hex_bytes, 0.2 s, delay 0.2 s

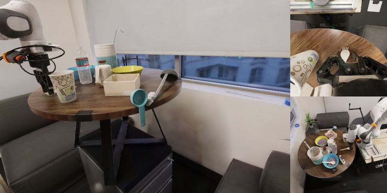R -448 204 643, 0 100 0, -80 -1 60, 54. Camera 223, -2 37 93, 100 6 0

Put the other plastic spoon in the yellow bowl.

7F8804803800800800D6F
